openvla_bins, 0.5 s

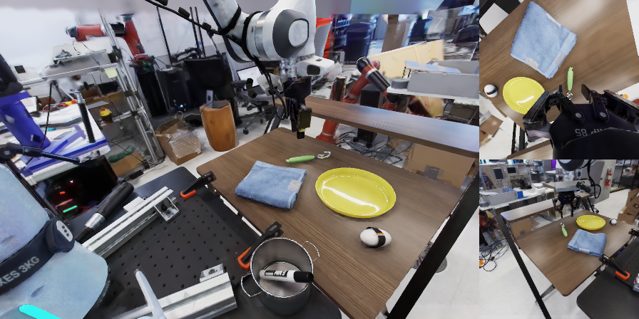R 177 -84 641, 15 84 52, -9 -51 85, 50. Camera 419, -15 -83 -53

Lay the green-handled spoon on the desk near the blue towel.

128 128 128 128 128 128 149
